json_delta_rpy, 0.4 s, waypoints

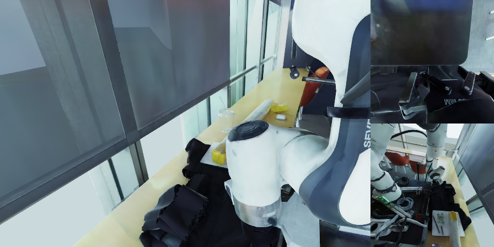R 344 294 32, -18 2 -98, -7 100 4, 89. Camera 318 568 515, 56 -72 -41, -81 -58 -9

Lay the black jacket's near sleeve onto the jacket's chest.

{"arm": {"position": {"x": 3.2, "y": -0.5, "z": -19.7}, "rotation": {"roll": -1.5, "pitch": -1.0, "yaw": -0.6}}}
